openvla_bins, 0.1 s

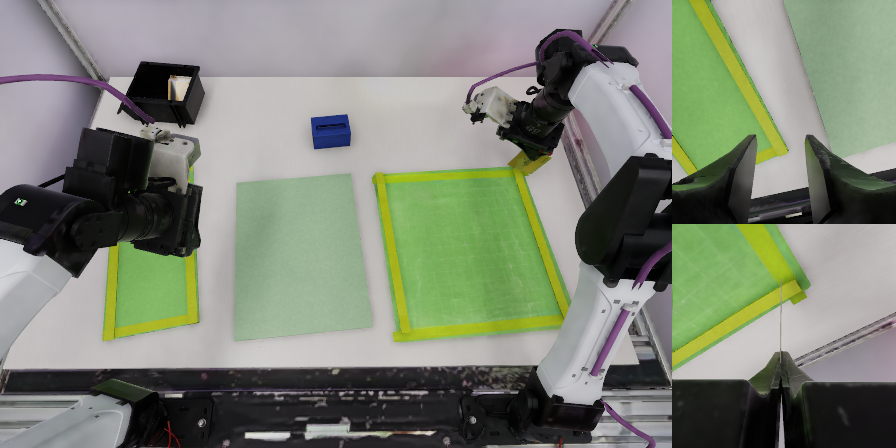R 382 -137 754, 3 26 97, 42 -88 22, 1. L -236 18 594, 11 -5 99, 97 22 -10, 35. Camera 709, 1 -45 -89

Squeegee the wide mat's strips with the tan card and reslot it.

128 134 125 126 129 135 0 128 128 128 128 128 128 111
